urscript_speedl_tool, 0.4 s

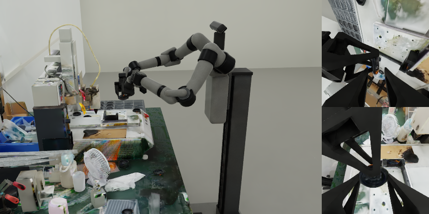R -223 629 1901, 6 58 -82, -100 1 -7, 51. L -220 610 1878, -44 76 49, 9 58 -81, 32. Camera 933, 0 34 94, 100 0 0

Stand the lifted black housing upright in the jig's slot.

speedl(in_tool([0.000, 0.000, 0.000, 0.00, 0.00, 0.00]), a=5) # right
rq_move(139) # right
speedl(in_tool([-0.001, 0.000, -0.001, -0.01, 0.00, 0.00]), a=5) # left
rq_move(255) # left
